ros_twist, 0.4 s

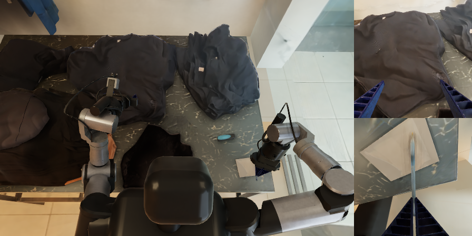R 198 -396 75, -32 12 -94, -34 -94 0, 6. L 536 220 222, 80 -12 -58, -14 -99 1, 103. Camera 3 -16 1099, 42 -1 -91, 0 -100 1

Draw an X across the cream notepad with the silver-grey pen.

right_twist: {linear: {x: -0.054, y: 0.058, z: -0.005}, angular: {x: 0.00, y: 0.00, z: 0.00}}
right_gripper: {position: 0.000}
left_twist: {linear: {x: 0.000, y: 0.000, z: 0.000}, angular: {x: 0.00, y: 0.00, z: 0.00}}
left_gripper: {position: 0.103}
